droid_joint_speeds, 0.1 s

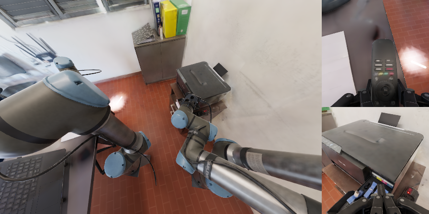R joints -26 -72 -143 -55 35 89, 444 -157 87, 74 -38 -56, -45 -89 1, 0. L joints -39 -102 -104 -49 109 -47, 417 705 92, -8 42 -90, 98 19 0, 44. Camera 75 -6 651, 46 11 -88, 12 -99 -6

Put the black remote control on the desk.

[0.00, 0.00, 0.00, 0.00, 0.00, 0.00, 1.00, 0.13, -0.27, -0.01, 0.25, 0.06, -0.12, 0.96]
